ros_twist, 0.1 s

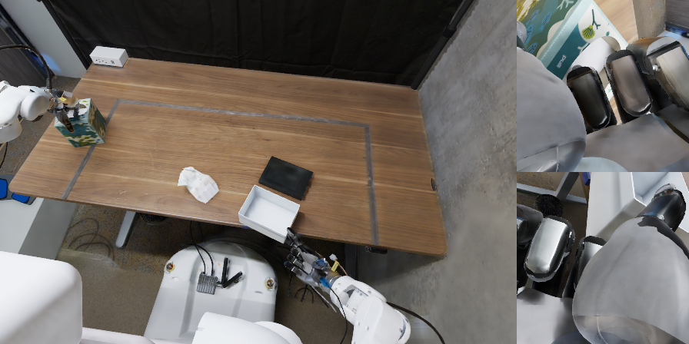R 292 -257 48, 54 84 1, 0 -1 100, 92, tips -32 -117 241, -30 -226 239, -3 -143 149, 20 -139 146, 38 -146 136. L 558 523 121, -12 29 -95, 93 36 -1, 58, tips -26 129 243, -27 198 243, -4 148 150, 15 150 144, 34 154 132. Camera 31 -214 876, 50 8 -87, 16 -99 0

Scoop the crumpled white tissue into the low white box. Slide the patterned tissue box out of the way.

right_twist: {linear: {x: 0.006, y: 0.025, z: -0.006}, angular: {x: 0.01, y: 0.02, z: 0.01}}
right_gripper: {position: 0.095}
right_thumb: {thumb_x: 0.000, thumb_y: 0.000, thumb_z: 0.000}
right_index: {index_x: 0.000, index_y: 0.000, index_z: 0.000}
right_middle: {middle_x: 0.000, middle_y: 0.000, middle_z: 0.000}
right_ring: {ring_x: 0.000, ring_y: 0.000, ring_z: 0.000}
right_little: {little_x: 0.000, little_y: 0.000, little_z: 0.000}
left_twist: {linear: {x: 0.001, y: 0.004, z: -0.024}, angular: {x: 0.00, y: 0.00, z: 0.00}}
left_gripper: {position: 0.060}
left_thumb: {thumb_x: 0.000, thumb_y: 0.000, thumb_z: 0.000}
left_index: {index_x: 0.000, index_y: 0.000, index_z: 0.000}
left_middle: {middle_x: 0.000, middle_y: 0.000, middle_z: 0.000}
left_ring: {ring_x: 0.000, ring_y: 0.000, ring_z: 0.000}
left_little: {little_x: 0.000, little_y: 0.000, little_z: 0.000}
